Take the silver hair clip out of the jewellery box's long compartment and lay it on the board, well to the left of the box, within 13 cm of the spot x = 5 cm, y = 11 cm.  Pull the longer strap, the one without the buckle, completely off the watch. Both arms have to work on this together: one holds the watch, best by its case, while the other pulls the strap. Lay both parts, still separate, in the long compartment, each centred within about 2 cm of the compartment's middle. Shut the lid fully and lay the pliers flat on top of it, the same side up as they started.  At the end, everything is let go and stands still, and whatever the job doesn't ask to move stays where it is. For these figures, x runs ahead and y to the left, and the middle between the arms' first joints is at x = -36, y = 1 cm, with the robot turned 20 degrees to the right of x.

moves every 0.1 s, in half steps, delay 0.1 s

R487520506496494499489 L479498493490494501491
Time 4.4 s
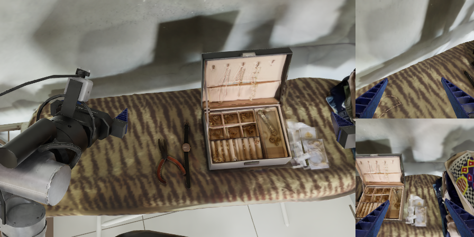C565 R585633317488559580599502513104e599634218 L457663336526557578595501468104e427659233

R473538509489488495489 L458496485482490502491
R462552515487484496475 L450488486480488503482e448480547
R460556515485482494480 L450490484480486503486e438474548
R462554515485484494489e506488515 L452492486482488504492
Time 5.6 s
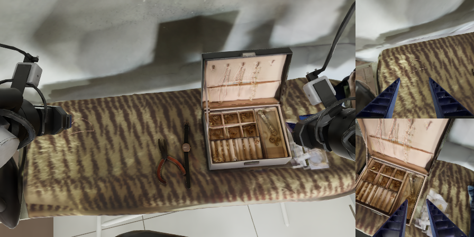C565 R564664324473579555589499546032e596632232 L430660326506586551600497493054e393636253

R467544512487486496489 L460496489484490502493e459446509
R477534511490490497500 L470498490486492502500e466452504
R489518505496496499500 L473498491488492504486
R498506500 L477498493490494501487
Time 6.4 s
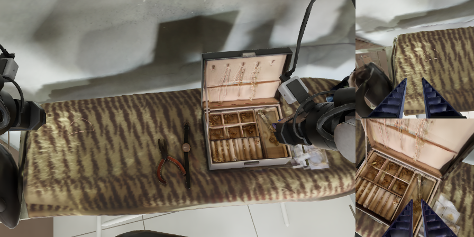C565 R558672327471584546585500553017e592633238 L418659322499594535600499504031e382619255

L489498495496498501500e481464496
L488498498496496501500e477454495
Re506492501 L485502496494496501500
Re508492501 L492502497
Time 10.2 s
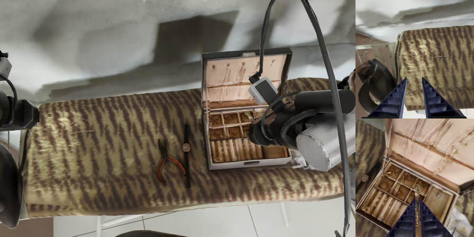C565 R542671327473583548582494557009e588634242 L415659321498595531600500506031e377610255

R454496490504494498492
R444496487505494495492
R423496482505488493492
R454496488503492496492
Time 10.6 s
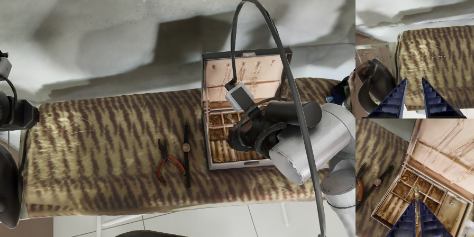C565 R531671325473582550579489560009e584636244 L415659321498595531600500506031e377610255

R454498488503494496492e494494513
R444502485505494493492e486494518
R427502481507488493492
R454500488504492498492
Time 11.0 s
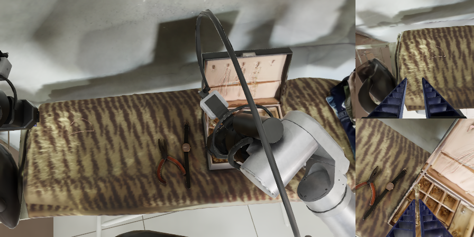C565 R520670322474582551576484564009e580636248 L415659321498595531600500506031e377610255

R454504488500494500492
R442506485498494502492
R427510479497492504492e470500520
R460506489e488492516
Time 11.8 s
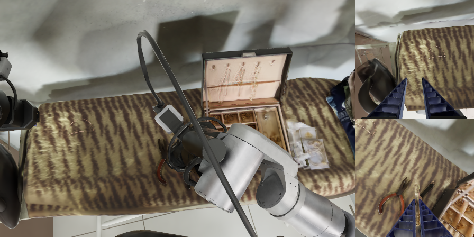C565 R498673316467581548570487570009e570637253 L415659321498595531600500506031e377610255

R458510487500496502492
R444514485498496502492e473498513
R427518479496492502492e466496518
R459510491
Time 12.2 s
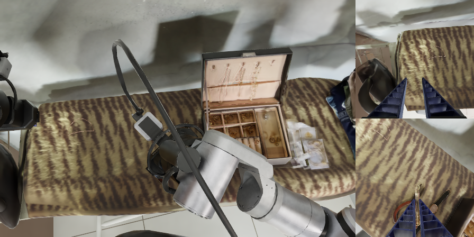C565 R487676313464581546568489572009e564638255 L415659321498595531600500506031e377610255

R458510487498494502492
R444514485499494504492
R429518479499492504492
R460512489e482488516
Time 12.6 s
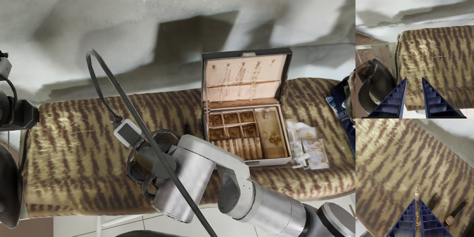C565 R478678310461581544565491575009e558639257 L415659321498595531600500506031e377610255

R462520489498496500492e488486516
R452530490500496500492
R454526486498496502492
R481536494
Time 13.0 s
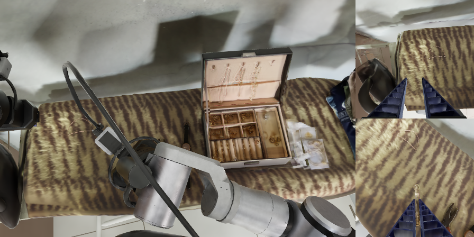C565 R466682307458581541563493578009e553638259 L415659321498595531600500506031e377610255

R496550499e508498501
R499544496e511494505
R504528501
R502514502500500500514
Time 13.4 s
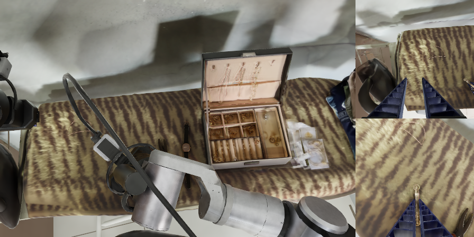C565 R464690306458581541562493578009e553638258 L415659321498595531600500506031e377610255

R504508499500500500514
R502502500500500500510
hold
hold
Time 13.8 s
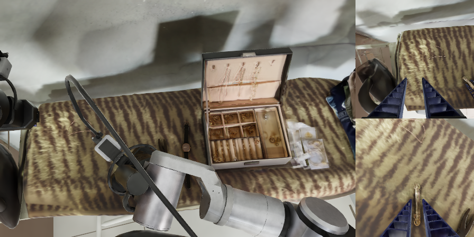C565 R465691307458581541563493578021e553638258 L415659321498595531600500506031e377610255

hold
R504484498
R509470493
R515446492
R519432490e521466525
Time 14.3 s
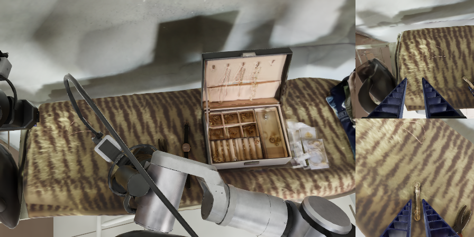C565 R466687305458581540562494578021e554637259 L415659321498595531600500506031e377610255

R512452496e515472522
R504482501
hold
hold
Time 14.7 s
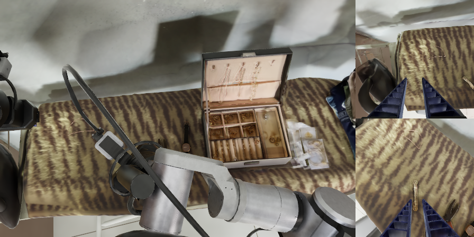C565 R468680304457581541562493578021e557634261 L415659321498595531600500506031e378610255

hold
R517502494500516500500 L520504499498500500500
R535504488500530502500 L538510499494500501500
R534508480500530502500 L559514501492502499500e521488542
R530508482500526502500 L567516502492500497500e526486547
R526506483498522502500 L563514502492500499500
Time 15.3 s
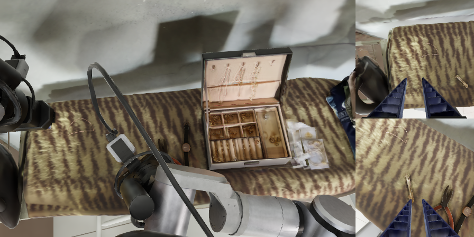C565 R473680303464580548575494566021e557636259 L423661320499596527600499507031e380610260

R524504485499524504500e508502497 L567516502490502499500
R527504487501526504500e508498501 L569516501492502497500e541498549
R529504488502522500500 L569516501492500497500e536490544
R527504487500522500500 L567516502490500499500
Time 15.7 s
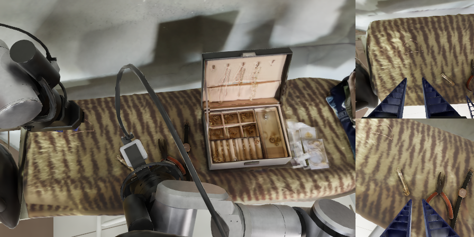C565 R480681300473579555587496549021e559638257 L438665320501598520600498507031e389611270

R526506485500524502500 L571516501490502499500
R526504483501524504500 L567514502492500499500
R526506483496524502500e501496504 L567516502492500499500e545488539
R525506487496526501500e496488513 L569516501490500497500e547482538
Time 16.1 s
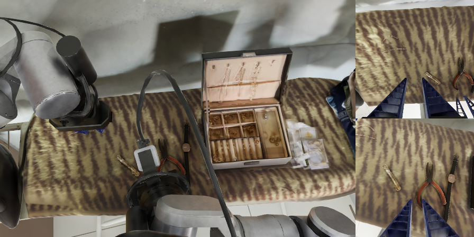C565 R486682297482579558595498532021e558641254 L452669320502599512600497507031e399613279

R525502493498524500500 L565516504492500499500
R523504491496524501500 L569516501492500499500
R523506491494526501500 L571516501490500499500
R521504493494524503500e499480520 L567514502490500497500e554482527
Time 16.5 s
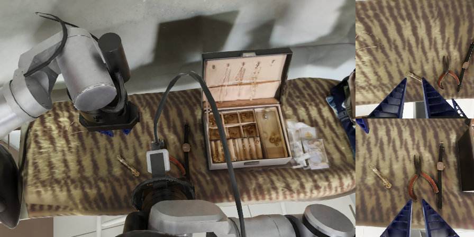C565 R491683295493581558599499514021e558640255 L466673320503600505600497508031e410612285

R542512501500514502500e539472519 L565516502492500497500e552476526
R564516512510502499500 L561516504492500501500
R569522507510500501500 L566516500490500499500
R538514499 L540508501
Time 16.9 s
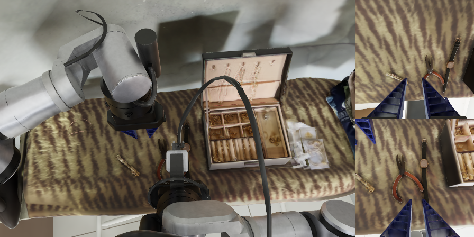C565 R501686296497579561600500505021e564637256 L480677320504600498600496508031e422610290

R510506497 L540510501496500499500e537486509
R496500499e498486514 L559516501494500499500e556486511
Re498482518 L563518500494502499500
L538512501
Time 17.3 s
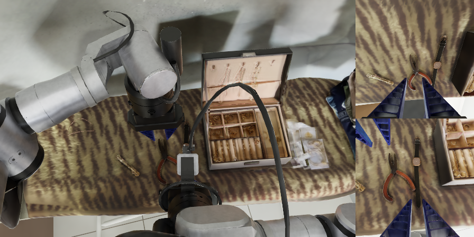C565 R505687295497579561600501504021e570636255 L490680320506600493600495508031e432609292

L528512500
L530514500
Re498482518 L530514498
Re499478520 L522510499e524490501
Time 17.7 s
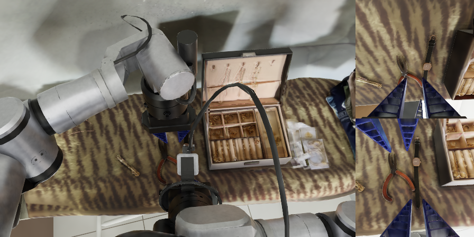C565 R505687295497579561600501505021e570635256 L497683319506599492599495509031e439610292

L520508499e520488501
L514506502
L512506500
Re496478519 L512504498
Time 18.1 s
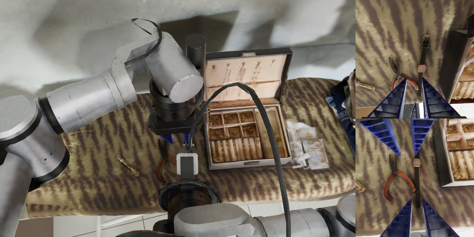C565 R504687296497579562600500505021e570632258 L500685319506600492599495509031e443609292

Re497474523 L514504498
L512504500
L510504501
L506502501
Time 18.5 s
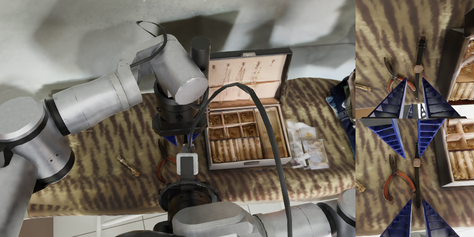C565 R504687296497579562600500505021e570630260 L502686319506599492599495509031e445609291

Re496486513 L504500501
Re495488511
hold
hold
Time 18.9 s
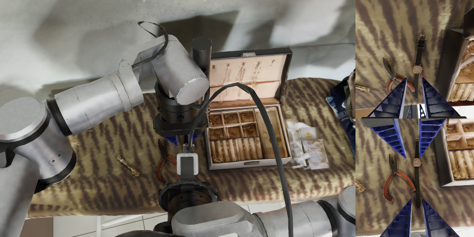C565 R505687296497579562600500505021e570629261 L503686319506599492599495509031e445610291

hold
hold
hold
hold
hold
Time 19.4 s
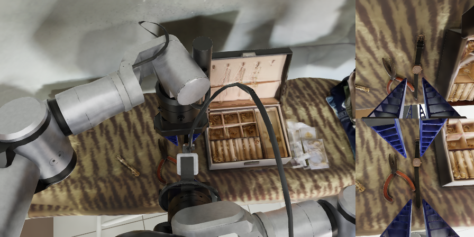C565 R505687296497579562600500505021e570628261 L503686319506600492600495508031e446610291

R501514506 L506516499
R502528512 L510532497
R507530509 L507534495
R507524505500500498500 L503530496
R502518504e501494504 L502522498
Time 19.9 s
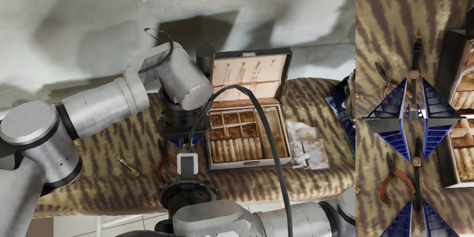C565 R505691297496579562600501505021e570629260 L505691319506600493600494508031e448612290

R502516502e499494506 L498520498
R502510502502500498478 L498512498498498500470
R502504502502500500478 L498506498498498500470
R500500502500500500491 L500502498498500500482
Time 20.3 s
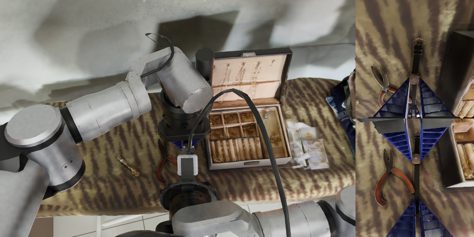C565 R505694297497579562600500505009e570628261 L505694319506600492599495508020e449613290

R500500500500500500492 L500502498498500500482
R500500500500500500492 L500502498500500500482
R500500502500500500492
R499498494
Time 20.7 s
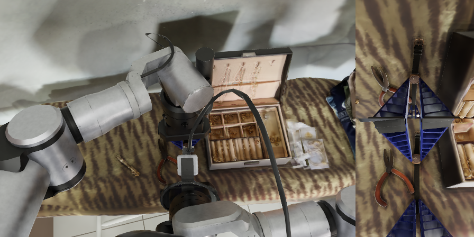C565 R505694297497579562600500506008e570628261 L505694319506600492600495508019e449613290

R500498486
R502498482
R501498480
R505480477492500499492
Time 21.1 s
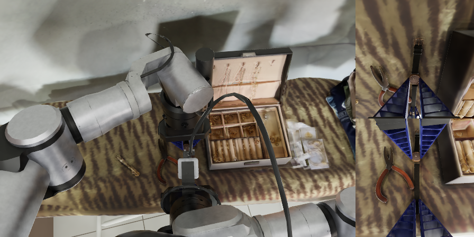C565 R505693295497578562600500505008e571628261 L505694318506599492600494508019e449613290

R507464475486500500492e505468520
R503466494494500501492e503466522
R501470504
R502472500498500500492
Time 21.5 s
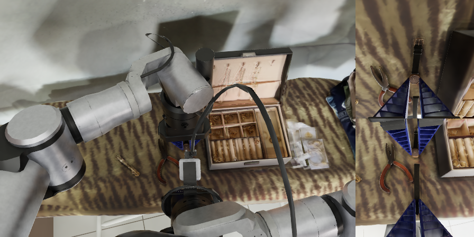C565 R506689291497582557600500506008e571624263 L505694318506599492600495508019e449613290

R500470502496500501492
R501476504e497462523
R499478504e495458525
R501484504
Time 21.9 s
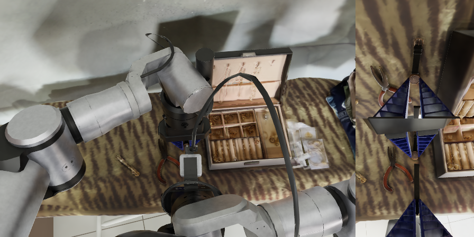C565 R506684291497584555600500505008e571620266 L505694318506599492600495508019e449613290

R500488500
R502488500498500500492
R500486502e496462517
R501486504e495454521
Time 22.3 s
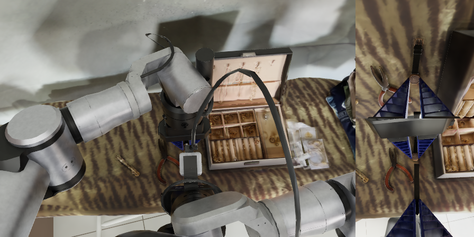C565 R506681291497584554600501505008e570616268 L505694318506599492600495508019e449613290

R500490502
hold
hold
hold
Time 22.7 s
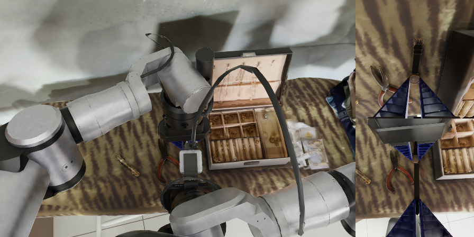C565 R506680291497584554600501505008e571611270 L505694318506599492600495508019e449613290

R517480504 L498500500500500500514
R534458510 L498500500500500500509
R548462526 L496482501500500500506
R555478533503498506492e573454473 L492462499
R563488534503500506492e580458460 L494450499
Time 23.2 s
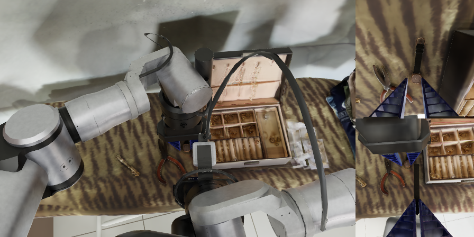C565 R514674294496584554600501506008e579605267 L504693318506600492600495509028e447612290

R565492534502500504492 L482446500504498499500
R561498533503498506492 L466446500508496503500
R563498536503500506492 L460446499508498503500
R539500521 L479466497
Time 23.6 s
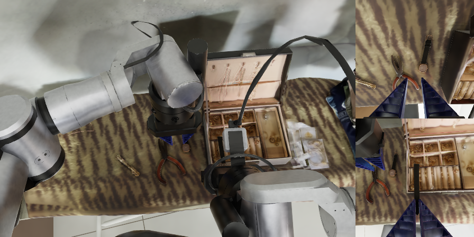C565 R527673301492583556600504508008e594598258 L498683318504600496599496511028e440609292

R539500523502502504492 L471484498508496501500
R550500530503498506492 L453490496512494502500
R570498540504500503492 L441488497517494504500
R541498523e524496465 L469492494510498503500
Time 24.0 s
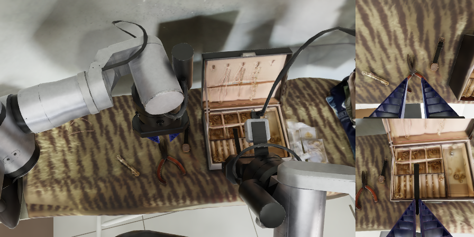C565 R536673307489582557599507509008e602594249 L490679319502600504599497515028e430607292

R541500523502502504492e522498467 L473492495508498503500
R552500530 L460492499510496503500e459478497
R572498539502502504492 L449490498513494504500e451476494
R541498525 L471492498506498503500
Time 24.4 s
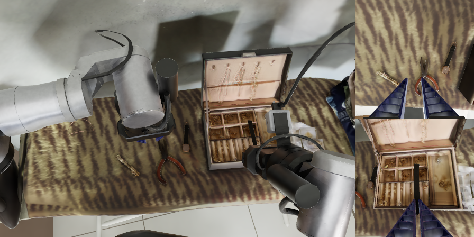C565 R546673312487581558599510510008e607592242 L481678318500599511598498519028e421605291

R541514523502502504492 L469492496508498503500
R544530527 L449492498513494504500
R545526518 L463494497508496503500
R517530506 L469494496508498503505
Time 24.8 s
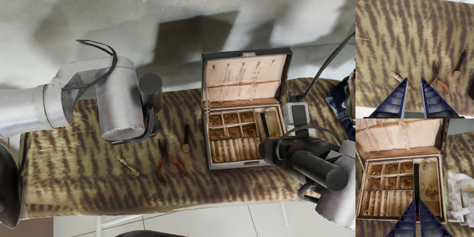C565 R554676317485579559599512510008e609591238 L473677318497598518597499522028e413602289

R502544502 L459490497513496504505
R500544498e500536498 L453490496513494504500
R502530498e499528496 L457492495510496503500
R502510502502500502514 L461494497508496503500
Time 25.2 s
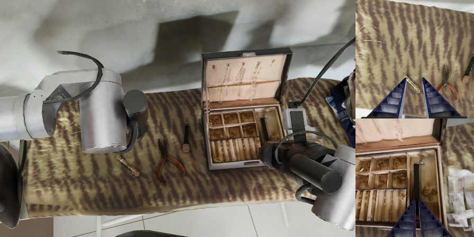C565 R555684317485580559599512509008e609595238 L465676318493596526597500526032e407601286

R502502502502500502508 L466494498508496503500
R500482502502500500505 L469492498508496503500
R500466502 L471494498508496503500e481482490
R501454504 L478494499506498503500e485482494
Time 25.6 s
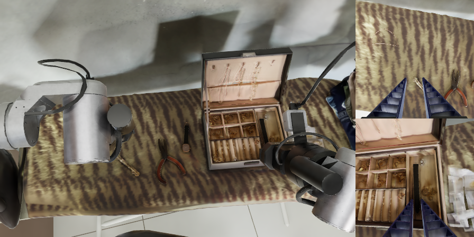C565 R556683317484579559599512510016e609595237 L458675317490594532596500530032e402599284

R501454504 L486494500
R501458504 L490494501504500499500
R501466504 L492494501
R501480504 L496496501
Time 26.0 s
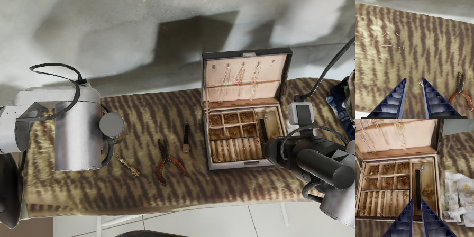C565 R556675317484579559599512510016e610591236 L454675317489593534595500530032e399597282

R500492502 L492496501502498502500
L486496500504496501500
L488496500
L490496499502500502500
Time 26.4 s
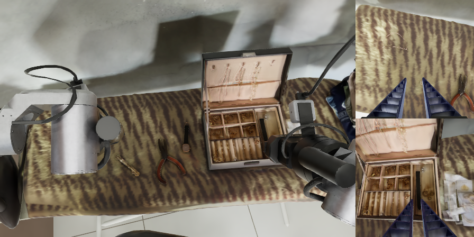C565 R555673317484579559599512510016e610590236 L453674317488593536595500532032e398596282

L490496501
L490496499504498501500
L490496499
L488496498
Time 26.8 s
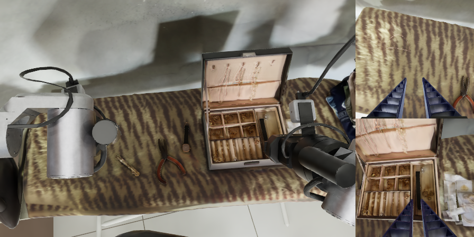C565 R556673317484579559599512510016e610590236 L451674317487592537594500533032e397596281

L490496501502500502500
L498496500
hold
hold
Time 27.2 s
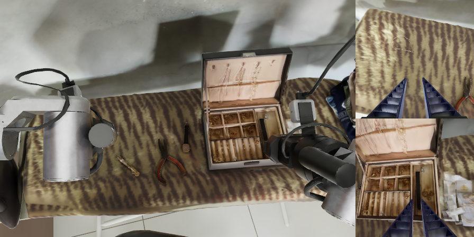C565 R556673317484579560599512510016e610590236 L449674317486591538594500533032e396596280

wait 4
R478500501494502499500
R454500500490502497500
R430496503490502497500
R430498503487502496500
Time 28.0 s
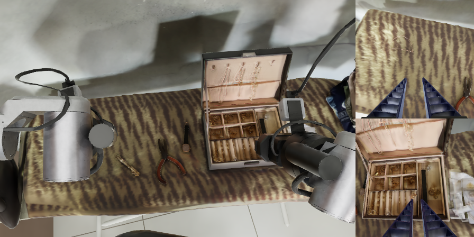C565 R550673317487582555599511508016e607592242 L449674317486591538594500533032e396595280

R428496503487502496500
R430496503487504496506
R428498501487502496506
R428498503487502496500e437524558
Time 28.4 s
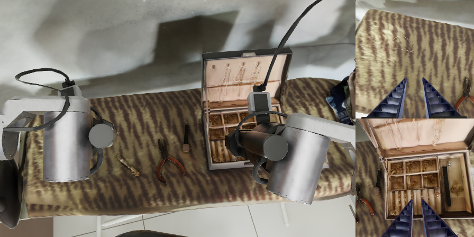C565 R535673316491588547600508505020e597595255 L449674317486591538594500533032e396595280

R430498503487504496500e430524555
R428498501487504496500
R430498503487502496500
R430502503485504494506
